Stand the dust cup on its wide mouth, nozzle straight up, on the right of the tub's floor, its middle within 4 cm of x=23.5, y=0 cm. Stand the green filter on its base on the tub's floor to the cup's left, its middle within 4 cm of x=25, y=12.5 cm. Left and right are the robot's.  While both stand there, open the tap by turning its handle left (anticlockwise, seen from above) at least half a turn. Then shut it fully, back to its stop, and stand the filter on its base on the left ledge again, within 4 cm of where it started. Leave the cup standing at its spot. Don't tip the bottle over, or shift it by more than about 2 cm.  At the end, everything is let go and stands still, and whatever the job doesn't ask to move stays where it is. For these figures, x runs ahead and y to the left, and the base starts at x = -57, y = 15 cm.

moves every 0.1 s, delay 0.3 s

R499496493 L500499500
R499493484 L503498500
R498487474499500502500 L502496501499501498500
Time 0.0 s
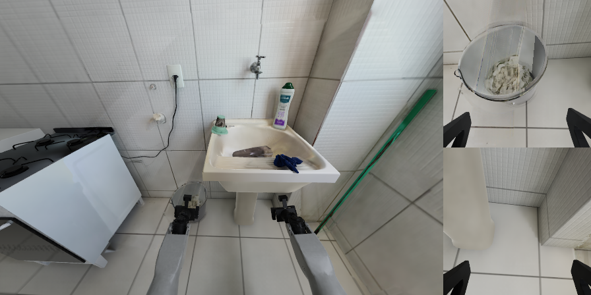C532 R587688368506562579599489501090e579659215 L445684370492557582599513500089e453659217 E500531

R498489465498501502500 L501494501499501498500
R498487464499501502500 L499492501499501498500
R495486464499500503500 L500492501
R496486465498500503500 L501493501499501498500
R498485465 L501493501499501498500
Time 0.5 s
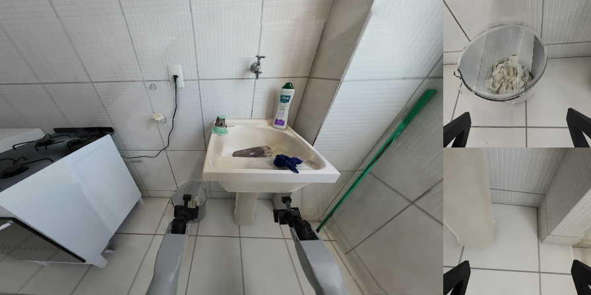C532 R585679358505560579600491500090e578658207 L445682370494558581599512499089e452658218 E500531

R497491475 L501494502
R497491474499500502500 L500494502499501498500
R498489470498500503500 L502494501499502497500
R497482466 L500493501
R497491474 L500495501
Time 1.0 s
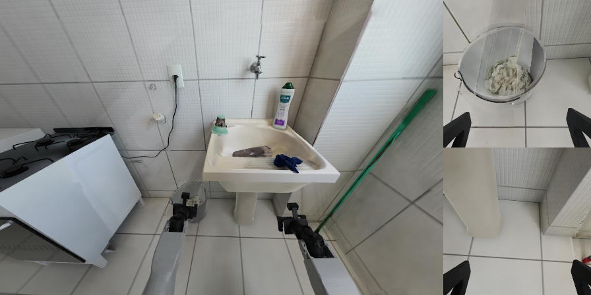C532 R583672344503561579600494501090e577656194 L444680371496559581599510498089e451658219 E500531

R497492474498500502500 L502495501499501498500
R497488471498501503500 L502494501498501498500
R496480468 L500492501499501498500
R496491475e504492477 L500493501
R495488481498500502500e506494485 L501495501499501498500
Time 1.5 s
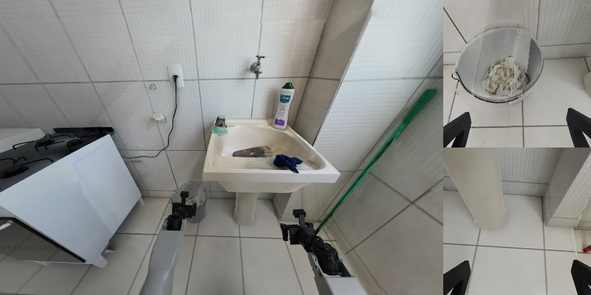C532 R582661330501561579600497500090e577653182 L444678371499560580600508496089e449658220 E500531

R495479483 L502495501498501498500
R493469485499499501500 L501492502499501498500
R491467488498498499500e605481510 L500491502e490498503
R489461490497498498500e610479524 L500493501499501498500e489498503
R484454491496497498500e613475539 L499494500499502498500
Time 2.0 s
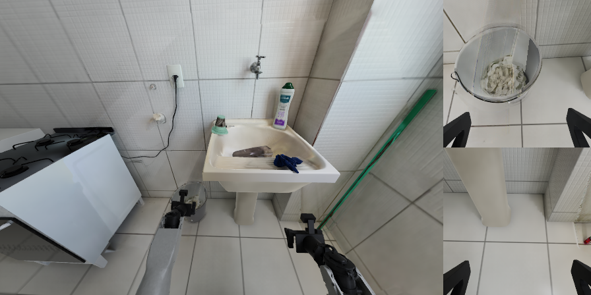C532 R580653323500562579600501498090e585650177 L443675371501561580600505495089e447658221 E500531

R485459493496497498500e596477539 L502495501
R485453495496497497500e588478549 L503495501
R484449494496497497500e580479556 L503494501499501498500
R483446495496497497500e559475552 L502493501498501498500
R487454497497497497500e538480540 L501493501
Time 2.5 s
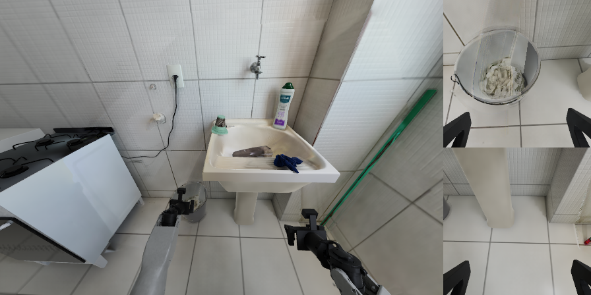C532 R576641321499564577600502499090e610645185 L442673372503561579600504493089e444656222 E500531

R488455500499497498500e520477525 L501489500499501499500
R492462501502497499500 L502485500500502498500e491475499
R493478499497500499500 L502488500e492470498
R493474499499499499500 L500486499
R495480499496501498500 L503491498
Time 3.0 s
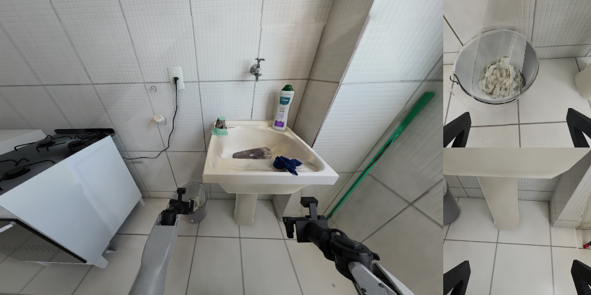C532 R567625319496564577600502504090e622639196 L439671370505562579600501493089e441653220 E500531

R497485500496501498500 L505492498
R493471500500499500500 L506474498498502498500
R493473500499499500500 L506474497
R497482500497501498500 L505481500
R492472500500499500500 L504472499500501500500
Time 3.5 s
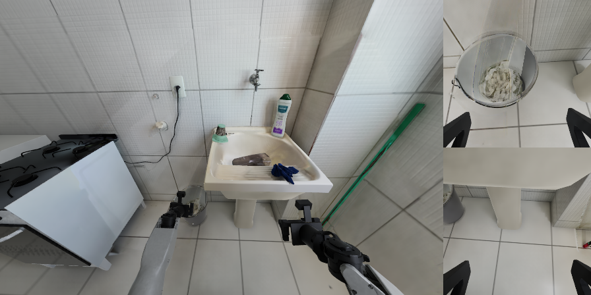C532 R566634314496566575600502504090e620645191 L439684366506562578600501491089e440658215 E500531

R494476500499500500500 L506476498
R497483499496501499500 L505481500e494467498
R492472500499499500500 L505470497500502499500e491466498
R494475500499499499500 L503472497
R497482500497501498500 L502479500
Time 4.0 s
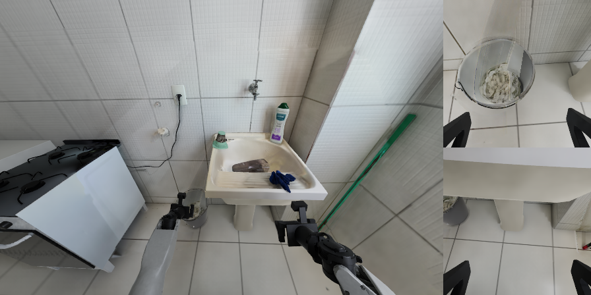C532 R557634319496566575600502504090e612645196 L435685372508561579599501490089e433656221 E500531

R493471500499499500500 L504470498
R492476499498499500500 L505472497
R496483499496501498500 L506479500
R494472503499499500500 L505470498500502499500e494466499
R494476503499499500500 L505473498e494466499
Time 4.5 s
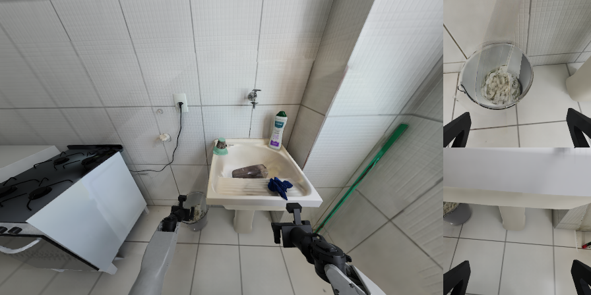C531 R556635322495567574600502505090e612644199 L439685374509561579599501488089e434654223 E500531

R498482503497501498500 L505479500
R495473504499500499500e494471504 L503470498499501499500
R494476503497500499500 L505472497
R494466514501498500500 L507455499501503499500
R498474514498500498500 L504469499
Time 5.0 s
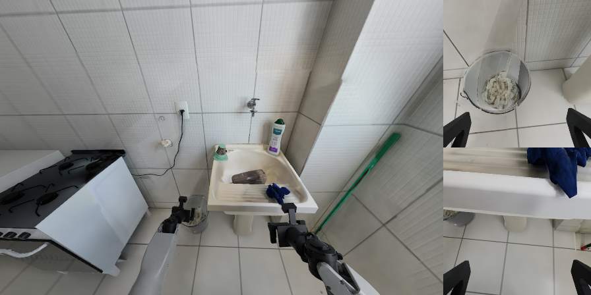C532 R555640318496568573600502504090e612646196 L439690367510561578599501487089e434654216 E500531

R498466522501499499500 L505457498
R497476514497500498500 L505471497
R498469523500499499500 L507458498500502499500
R499476517498500498500 L505471497
R499465526 L506458497500503499500
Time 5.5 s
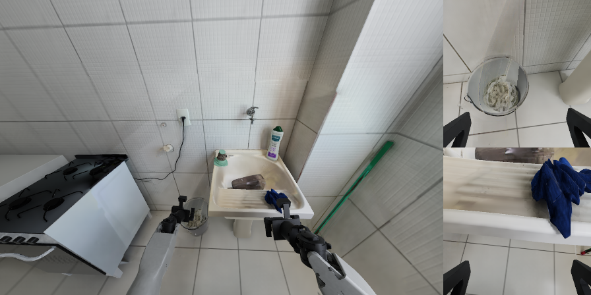C532 R552637325494568573600502507090e611644204 L440683366512560579599501485089e432650215 E500531

R498457533502499500500 L507446496500503499500e489464498
R498470523499500499500 L506458497
R500462528 L505455498501502500500
R498459531499499498500 L505449496499502500500
R497453539501497499500 L508435496500503499500
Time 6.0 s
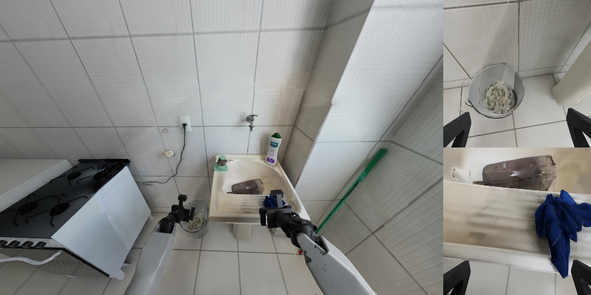C532 R549636342492566575600502508090e610647221 L440679370515559579598500481089e429652219 E500531

R502460529500500498500 L505456498
R503462528500501498500 L504456499501502499500
R498462531 L505449496500503499500e487463500
R495454538499499499500 L515443495500504499500e486463502
R499441544502499499500 L521447496500505501500
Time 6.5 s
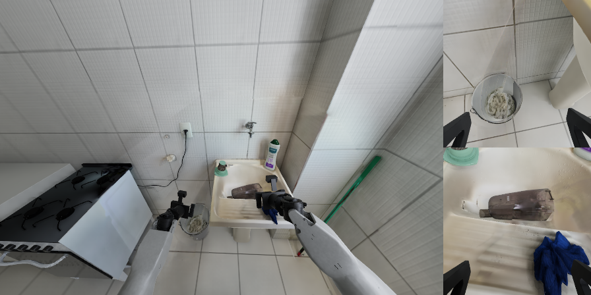C532 R556636354492565575600501510090e618647237 L448674367516558579598501479089e433654217 E500531

R501449538 L528462497499506500500
R502459531 L531474497499506499500
R498468525500499499500 L529479497499505499500
R499480517 L521486498499504500500
R502480519 L523486499499504500500e494486506
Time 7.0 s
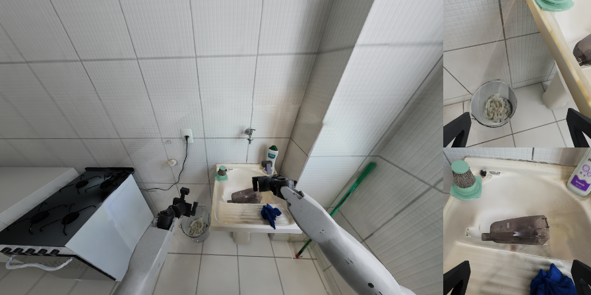C532 R545624366490564576599502511090e610640247 L449665360523558578596501471089e420652212 E500531

R500474521500500499500 L526484497498504500500e493489508
R498471524 L528480498499505499500
R502474520 L519484500500504499500
R501475519500500499500e505474522 L520485499499504500500e497490508
R500474522500499499500e507475526 L526485498499505500500e496494511
